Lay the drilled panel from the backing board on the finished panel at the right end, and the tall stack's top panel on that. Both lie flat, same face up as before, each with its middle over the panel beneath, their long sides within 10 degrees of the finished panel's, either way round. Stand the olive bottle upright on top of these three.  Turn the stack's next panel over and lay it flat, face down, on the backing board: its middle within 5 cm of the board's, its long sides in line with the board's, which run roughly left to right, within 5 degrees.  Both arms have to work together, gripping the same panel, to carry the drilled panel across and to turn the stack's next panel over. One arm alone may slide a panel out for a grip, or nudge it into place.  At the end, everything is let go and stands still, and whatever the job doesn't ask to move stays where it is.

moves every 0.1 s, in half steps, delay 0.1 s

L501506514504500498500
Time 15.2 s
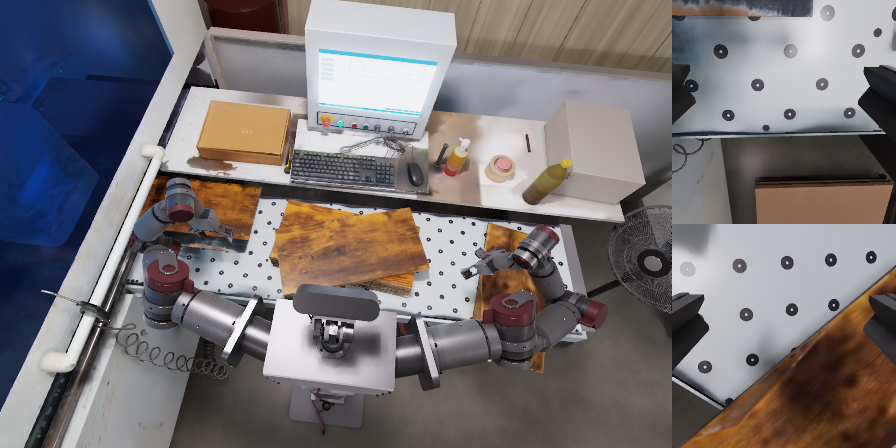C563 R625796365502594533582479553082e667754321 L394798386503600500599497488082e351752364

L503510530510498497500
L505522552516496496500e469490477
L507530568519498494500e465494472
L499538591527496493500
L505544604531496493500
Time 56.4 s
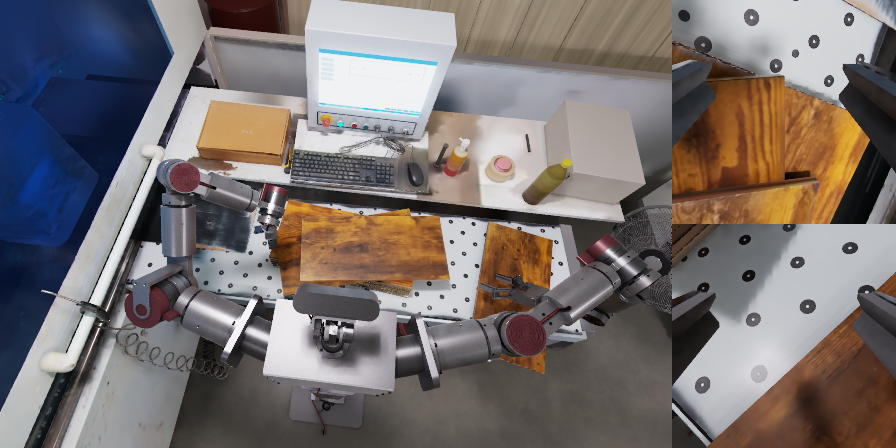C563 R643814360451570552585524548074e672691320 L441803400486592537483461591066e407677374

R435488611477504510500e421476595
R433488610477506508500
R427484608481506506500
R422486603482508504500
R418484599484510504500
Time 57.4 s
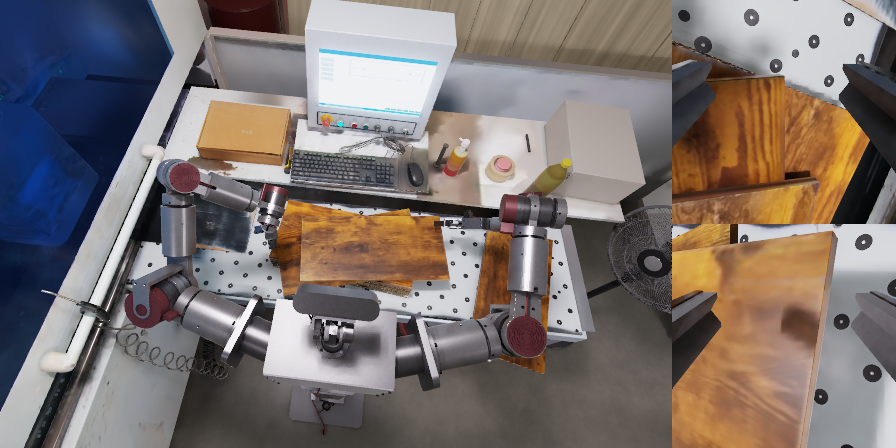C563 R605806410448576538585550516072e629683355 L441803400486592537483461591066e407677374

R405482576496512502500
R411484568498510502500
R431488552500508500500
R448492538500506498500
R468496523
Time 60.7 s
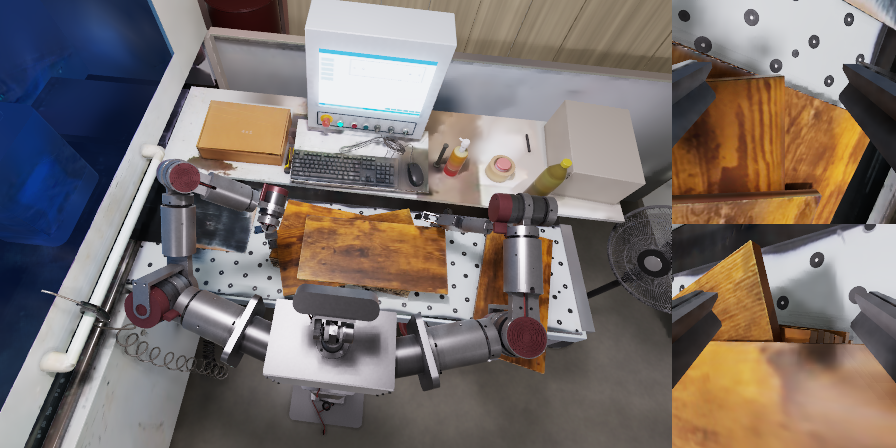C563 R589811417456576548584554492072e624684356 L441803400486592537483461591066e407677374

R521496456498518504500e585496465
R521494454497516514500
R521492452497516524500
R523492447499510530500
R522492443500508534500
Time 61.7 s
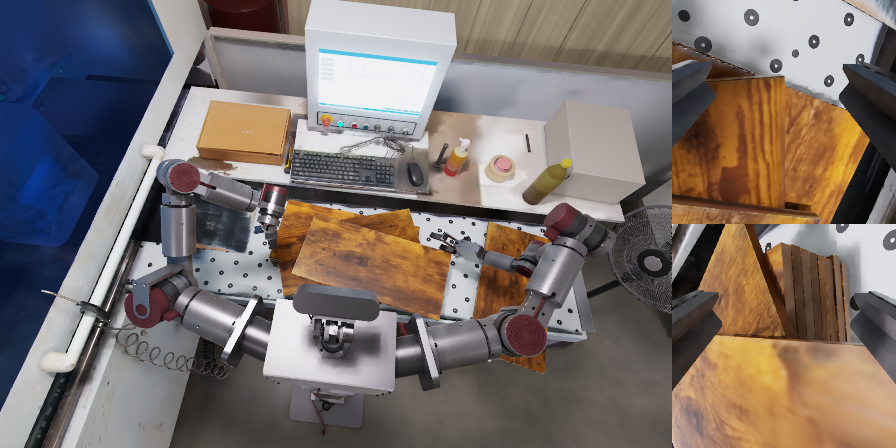C563 R597808395444561556561576478071e656690341 L441803400486592537483461591066e407677374

R506472515
R501450514
R503436508
R514432497517484492500
R523432488532470483500
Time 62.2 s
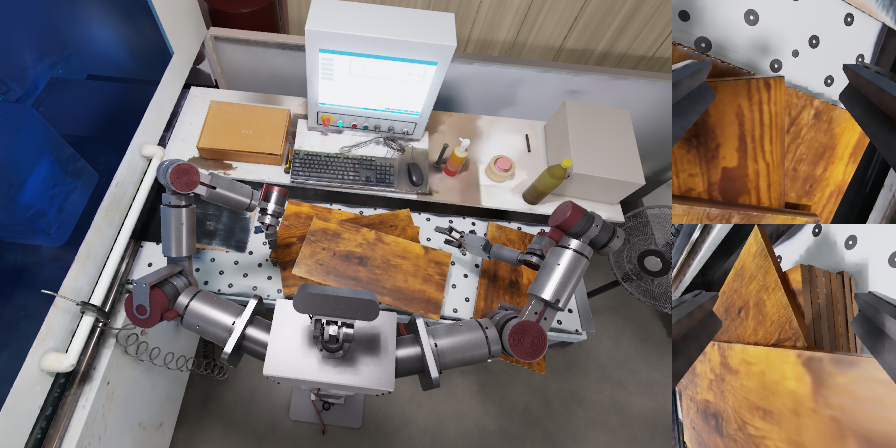C563 R600799397444561556563575481071e655682337 L441803400486592537483461591066e407677374

R535434472542466479500
R540430464548466477500e557482410
R546440455550470479493e567498394
R543444453554470480493
R543458445554474480492
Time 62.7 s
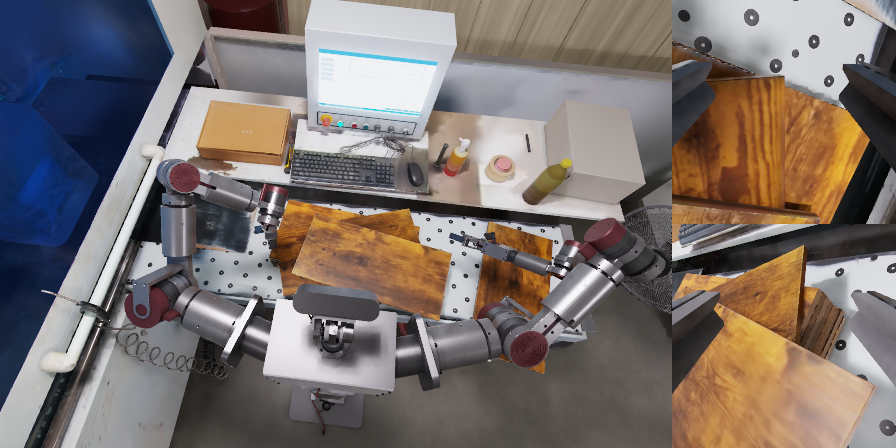C563 R610783387438550560576557531068e665677318 L441803400486592537483461591066e407677374

R542468441554476480500
R536480442554478482494
R534490442556480480500
R528500443556482480494
R522508445556482480500
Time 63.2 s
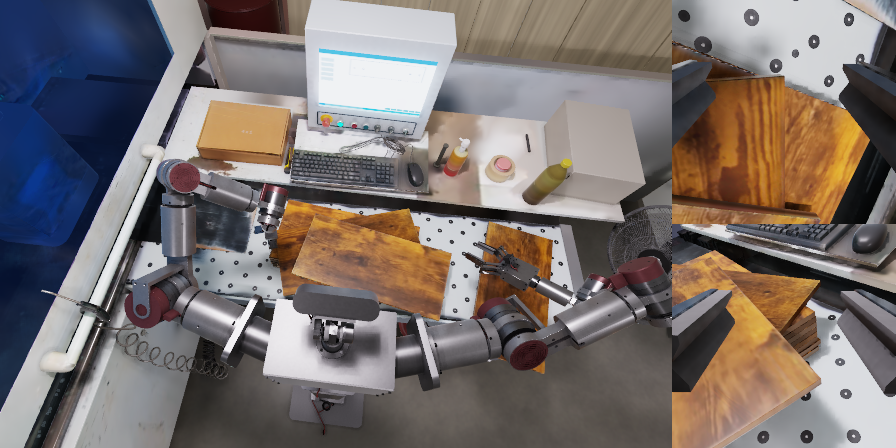C563 R619778371432532566572514568059e677688297 L441803400486592537483461591066e407677374

R517518450556482478495
R513524452554484478500
R506530457554484476494
R500536462556484476495
R494542466556482476495
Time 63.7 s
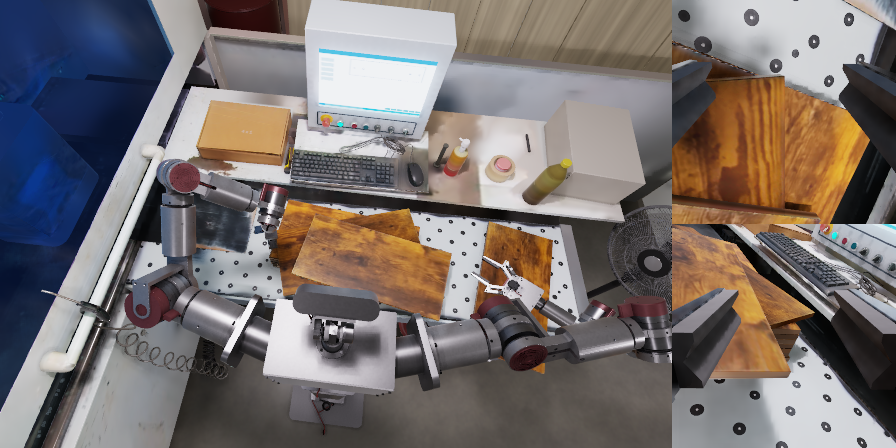C563 R623784359425514565556460573052e683711281 L441803400486592537483461591066e407677374

R489546471556482474500
R482550478556482474500
R478552482554480474500
R474554487553478472500e481594512
R471558489553478472500
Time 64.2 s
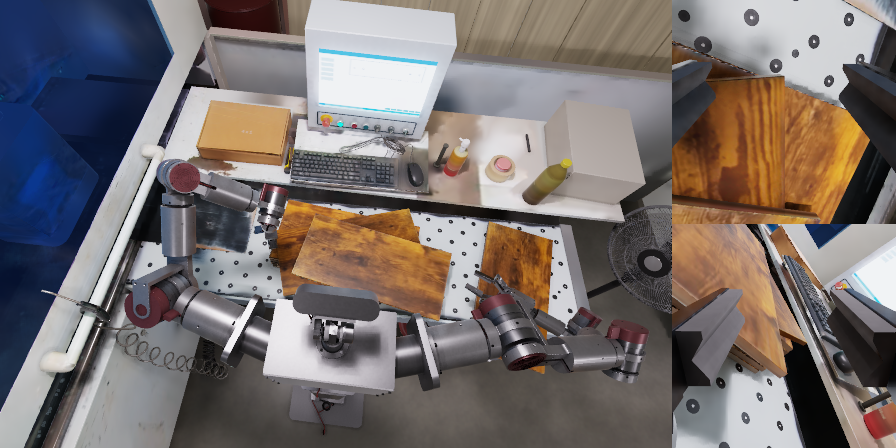C563 R619797351416505555527417549049e680737275 L441803400486592537483461591066e407677374

R467558491552476474500
R467558493550476475500
R472550497542478479500
R476540497533480485500
R482526500521486492500
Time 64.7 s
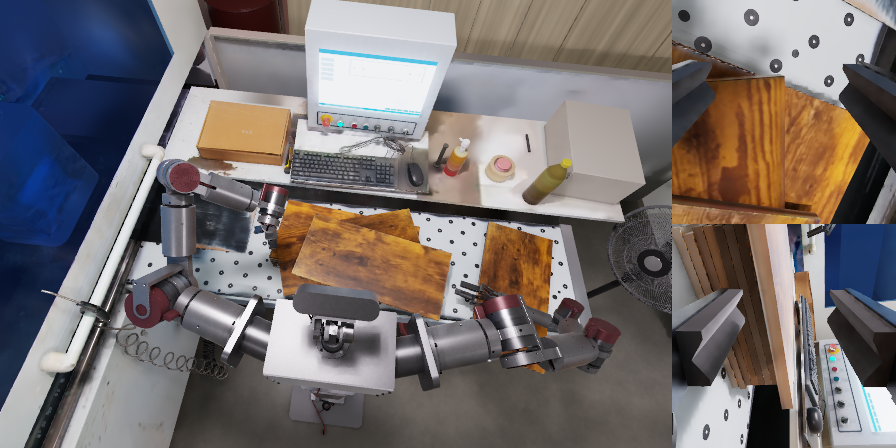C563 R613812348408505538499401511049e675756282 L441803400486592537483461591066e407677374

R488516501514492495500
R492508501508496497500
hold
hold
hold
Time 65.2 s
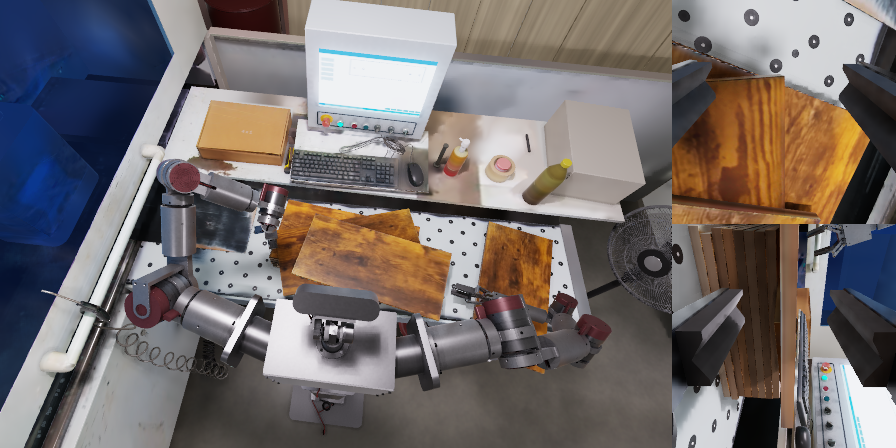C563 R611815348406506533495400502049e672760286 L441803400486592537483461591066e407677374

hold
R486498505500500500504
R475498513
R454500517500498504500
R436500521501498506500
R422498526503498506496
R418498527
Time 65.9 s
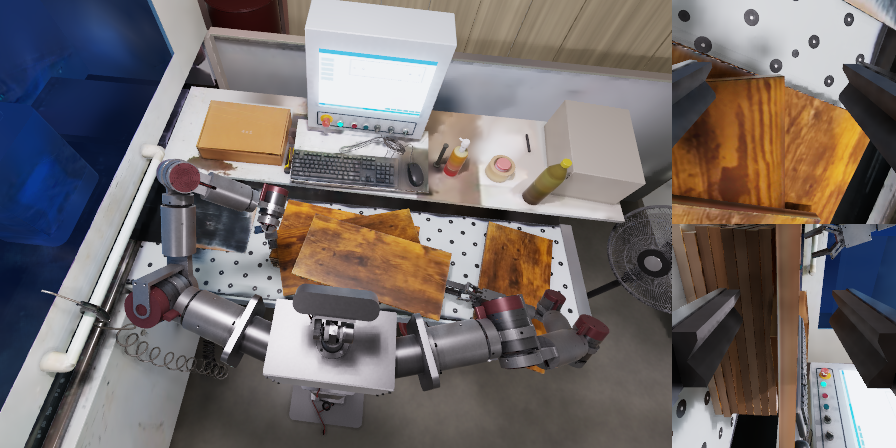C563 R600815352405503533497400501051e671762286 L441803400486592537483461591066e407677374

R422498524500498504494
R430500521
R447498516502498502494
R465498510
R485500506500500502460
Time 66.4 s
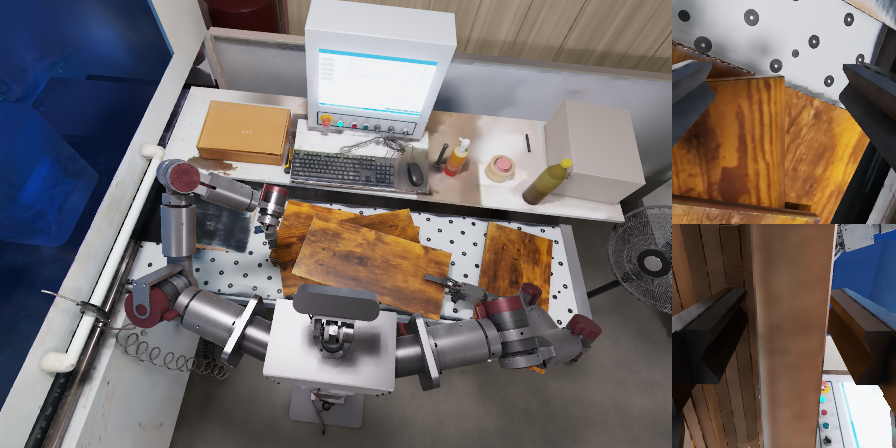C563 R583815357405501531499400500044e668766288 L441803400486592537483461591066e407677374

R496500502500500500460
R500500500500500500470
R500498502500500500489
R500500500500500500489
R500500500500500500489
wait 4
R498492500 L500510500
R498484500 L502522500
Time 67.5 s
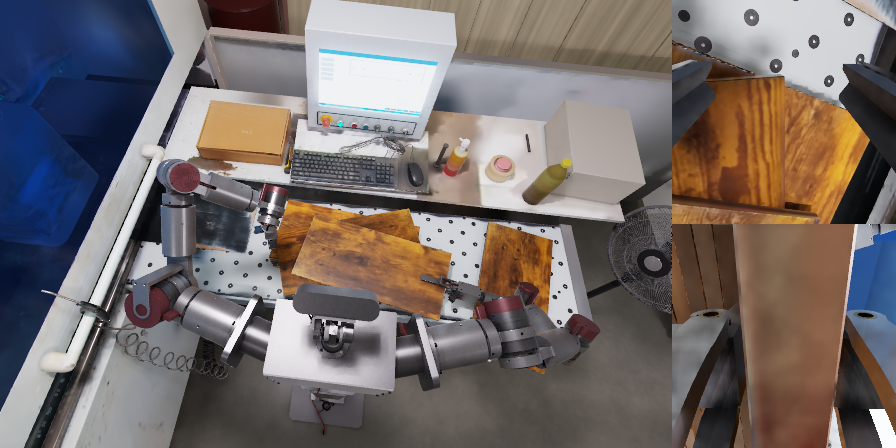C563 R581815358405501531499400500012e668766288 L441803400486592537483461591066e407678374

R498470500 L500526500
R496458502 L500524500
R496438502 L500514500
R494420503 L500506498
R498408500500500500486
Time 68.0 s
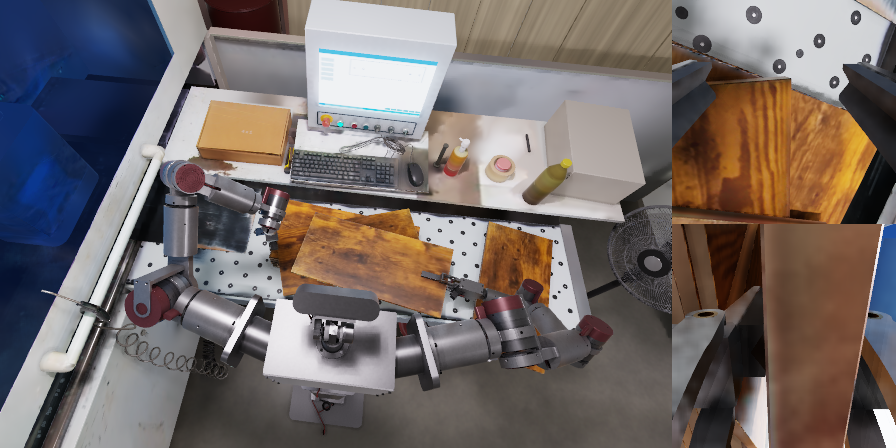C563 R581805359405502532498400501016e673758286 L441807400486592537483461591066e409680375

R502404498500500500484
R523398492500502502482
R543394485502506502480
R567414471502514504480
R584440461499520506480
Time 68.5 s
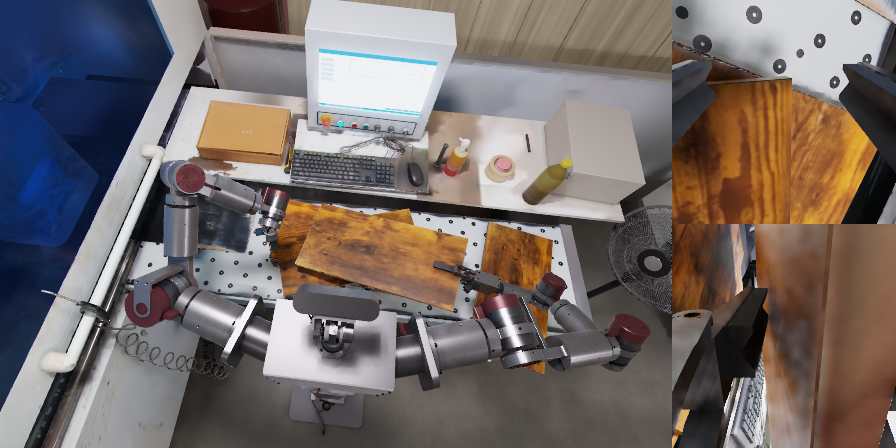C563 R587780357407500536499400498021e681737281 L441807400486592537483461591066e409680375

R597480448495528507490
R604506439497534506490
R601528431493538509490
R595534428495540509490
R587538427497544506490
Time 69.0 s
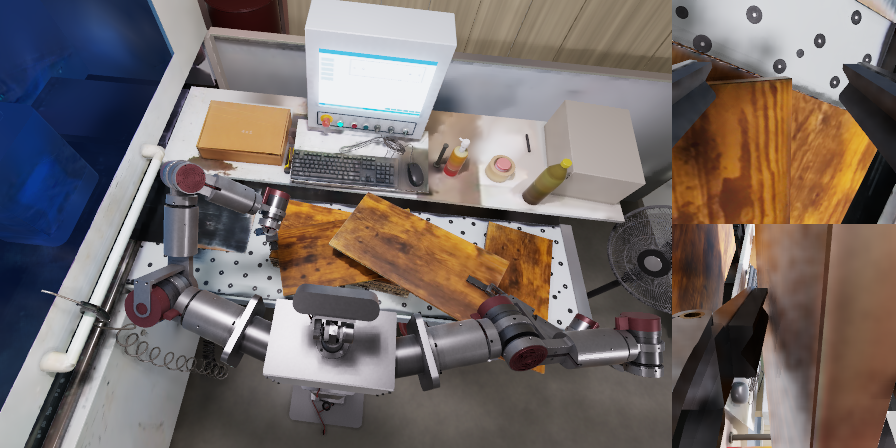C563 R612779342420497560502400498021e682720274 L441807400486592537483461591066e409680375

R583538425496544504490
R574536424496544504490
R568532424496546504490
R561530427496546502490
R557528428498544500490
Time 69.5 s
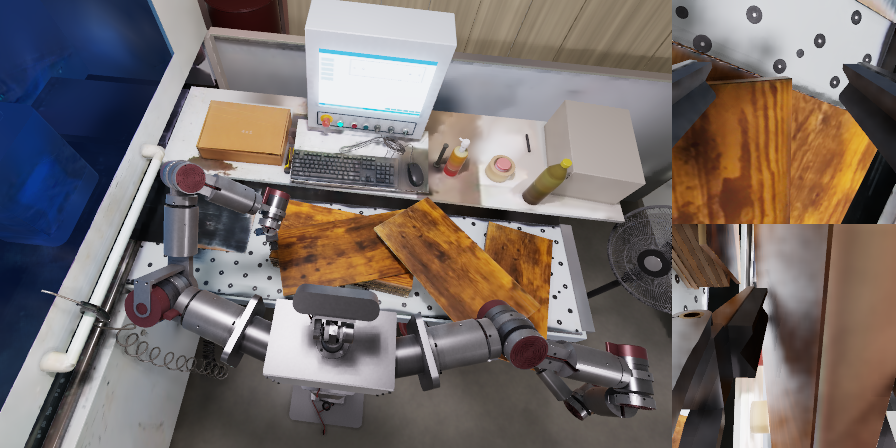C563 R632789323449498586503400499022e675728256 L441807400486592537483461591066e409680375

R551526430498544500490
R547524433498546500490
R545524435496546500490
R544524437498546500490e440526444
R542526441498544498490
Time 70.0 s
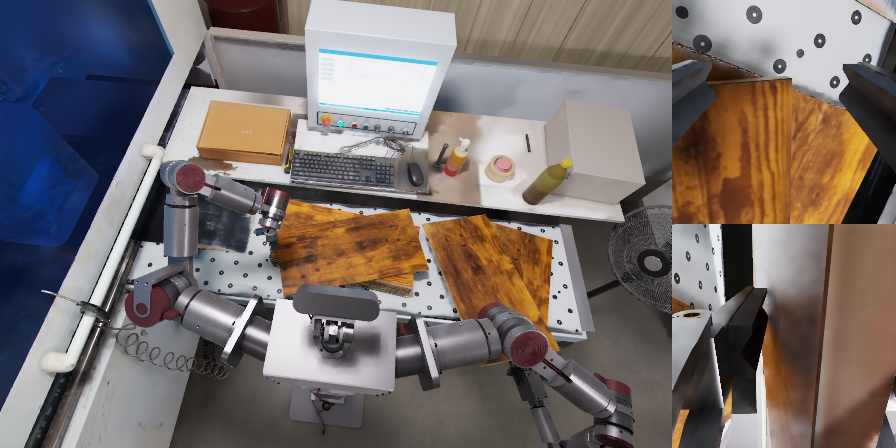C563 R645796306486501599501400501022e661736238 L441807400486592537483461591066e409680375

R539526446498544498490
R535526450498540500490
R534526456498538500490
R527522467500530500490
R521516474500524500490
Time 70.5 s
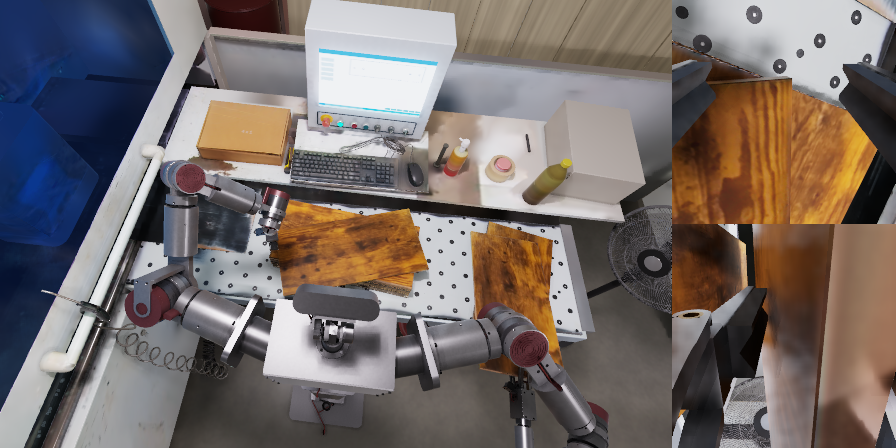C563 R655804294522504597501400504022e647742228 L441807400486592537483461591066e409680375

R512510483500516500490
R509506489502510500490
R506500495
hold
R500496502
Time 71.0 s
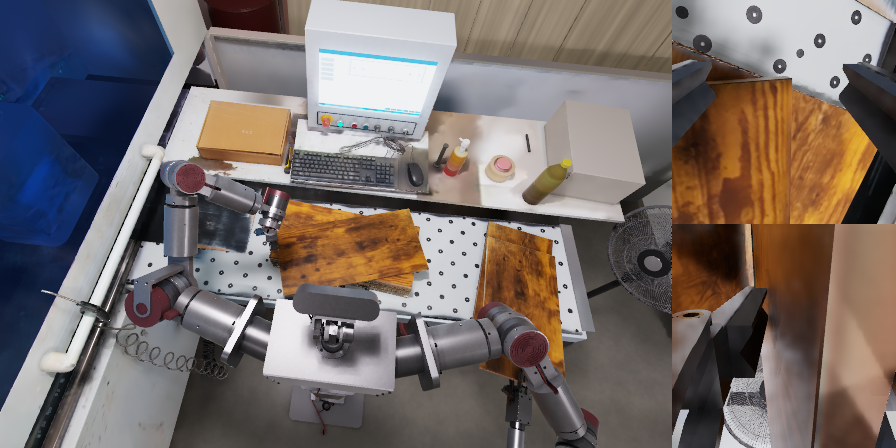C563 R657807290532504595501400504022e641745226 L441807400486592537483461591066e409680375

R500496502
hold
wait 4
R500512500 L495502509
R500526500 L492506515
R500538500 L486510522
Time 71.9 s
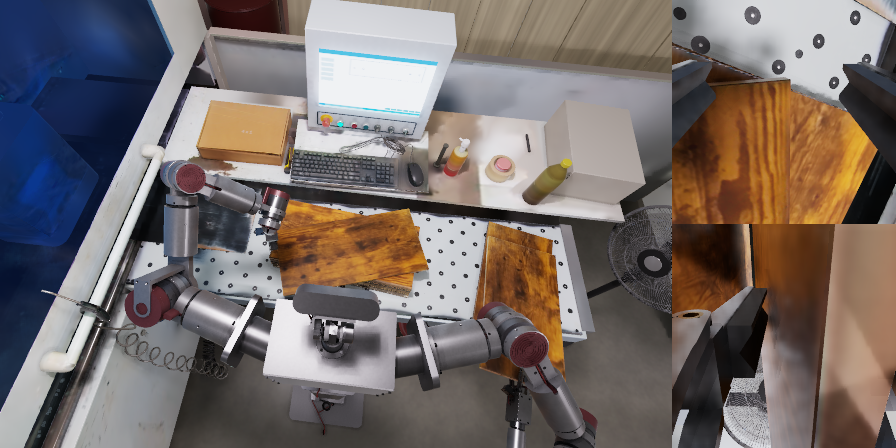C563 R657808290532503595501400503022e640747226 L440808401486592537484461591066e409680375

R498544500 L485514528
R498540502 L483514532
R498534502498500500490 L483516530
R498530502494500503490 L483516530
R500528500490500503491 L483518530500498500500
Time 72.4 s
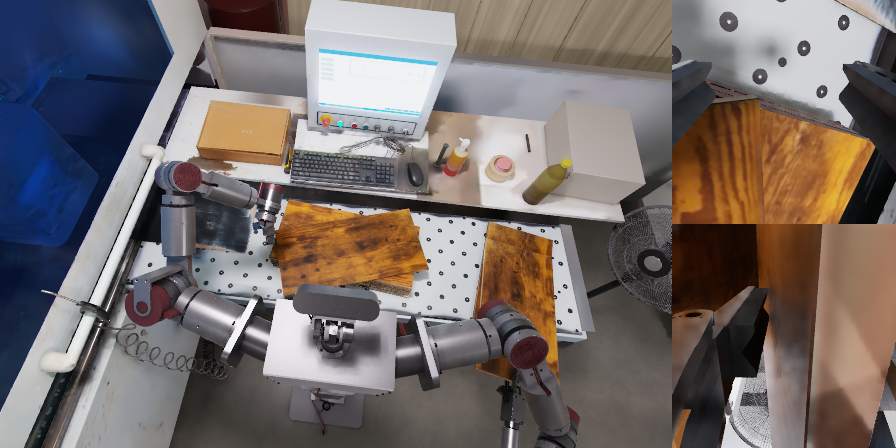C563 R657817290532504595501400504020e636754228 L436811408486592537484461591066e405683378

R500528498486500505500 L494520519
R500526498485500506504 L503524508
R500520498485500506513 L513516505
R502516498486500505512 L521506504
R502512498488500505515 L525502507
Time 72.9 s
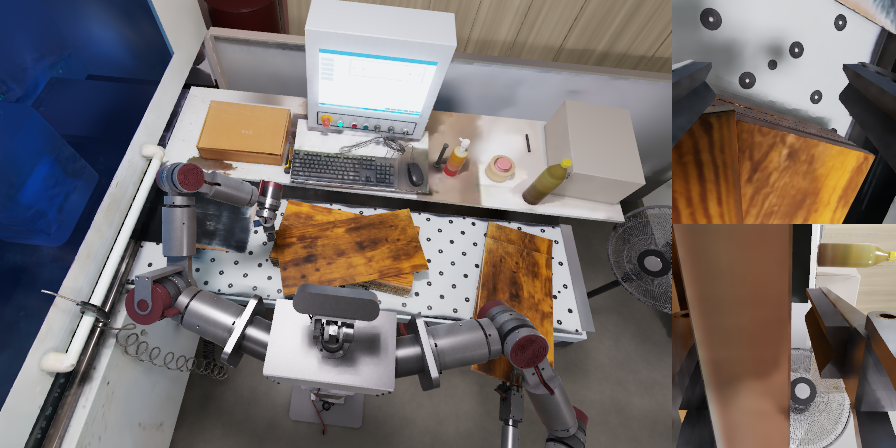C563 R657822291532515594505401514026e639750227 L436815413486592537483461590066e406687380

R502510498488500503510 L525502507498502500500
R502510500488500503516 L525500511
R502508500490498503511 L528500513500502500500
R502508500490498503518 L534500519500506500500
R500508500490500503512 L539500524500508500500
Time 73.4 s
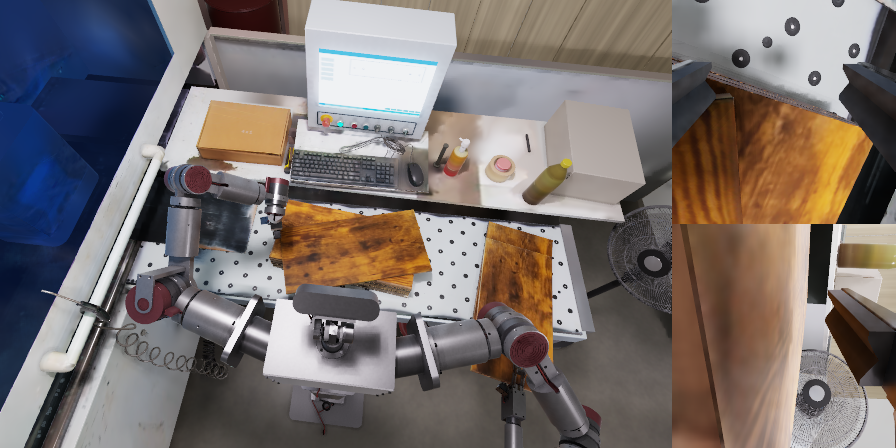C563 R657824291531524592507403523049e644744227 L443815416486592537486461591066e410689380

R500508500488500503518 L549502527500508498500
R502508498488500503512 L557502530500510500500
R502506498490500503517 L564502532500510500500
R500506498490500503511 L566502531500510498500
R500522498488500505510 L559504524500508498500
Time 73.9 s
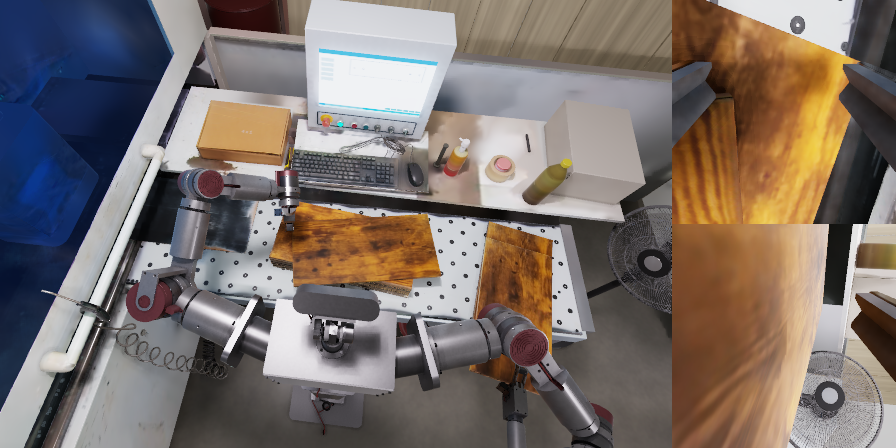C563 R657825291531532590510405531075e648739227 L456815424489592538495461592066e416694380

R502536498488500505505 L548504519500506500500e534518494
R500546500488500503500 L533502513
R498554500488500503500 L525500509500504498500
R498554496492498503500 L500492504
R497552492494498503500 L482486500
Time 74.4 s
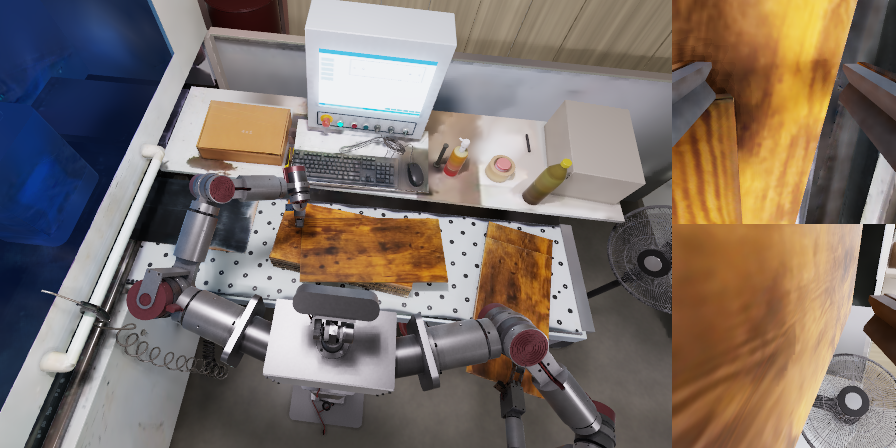C563 R658835291530541586513409539083e649739228 L466816428492592539500461592066e421697379

R486532461 L480464502
R473516432 L486448503
R467498415500500500500 L502460516501514490500
R466484409 L513480527504530479500
R475458436506500497500 L518488538509540469500
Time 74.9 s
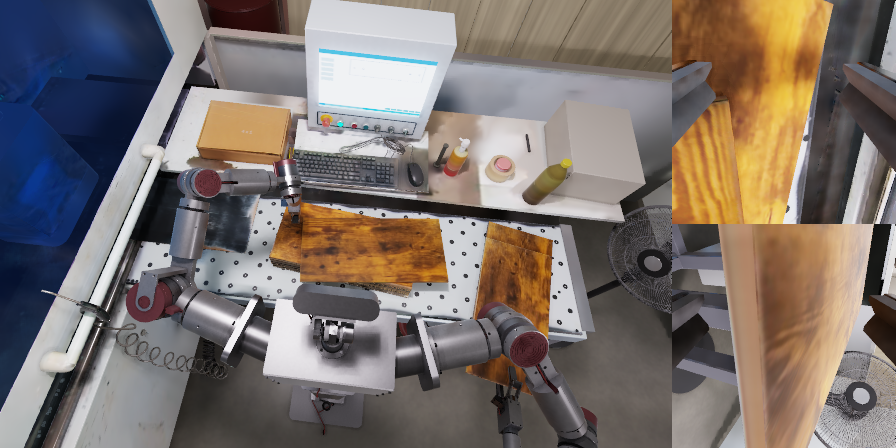C563 R654838278529541587513409539083e642744226 L464808429499592539505461592066e412693380

R484434465510500495500e470478479 L525488544512544461500
R501452506510502497500 L525488544518542458500
R513478531508502497500 L524490538524540459500e384544504
R520494554506500497500 L521490528528540461500e397552497
R523500562 L516490522530538461500
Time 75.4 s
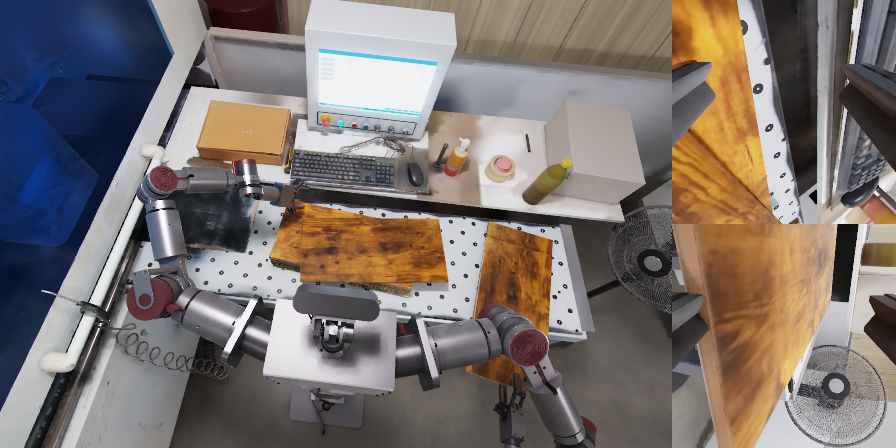C563 R652827277531533589511405531083e638741223 L473804440547576545524440577066e382700383

R525502568502500500500 L509492509530538463500
R525502568 L502496500530536465500
R523502564 L492496485531536467500
R520502558 L487498469531536469500e470564487
R506490515 L475494450529538473500e481554490
